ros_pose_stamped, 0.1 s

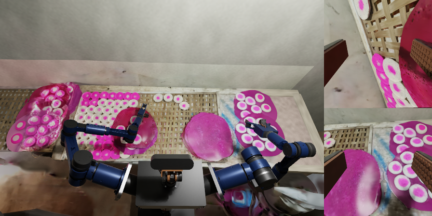R 318 -506 354, 76 3 -65, -2 -100 -7, 75. L 559 176 91, 80 -13 -58, -53 28 -80, 75. Camera -188 32 1352, 51 0 -86, 1 -100 0
right_pose: {position: {x: 0.3180, y: -0.5056, z: 0.3545}, orientation: {x: -0.909, y: 0.023, z: -0.415, w: 0.026}}
right_gripper: {position: 0.0751}
left_pose: {position: {x: 0.5587, y: 0.1760, z: 0.0913}, orientation: {x: -0.509, y: 0.729, z: -0.317, w: 0.329}}
left_gripper: {position: 0.0748}

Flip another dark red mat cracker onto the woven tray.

right_pose: {position: {x: 0.3180, y: -0.5056, z: 0.3545}, orientation: {x: -0.909, y: 0.024, z: -0.415, w: 0.026}}
left_pose: {position: {x: 0.5300, y: 0.2032, z: 0.0937}, orientation: {x: -0.345, y: 0.829, z: -0.234, w: 0.373}}
left_gripper: {position: 0.0754}
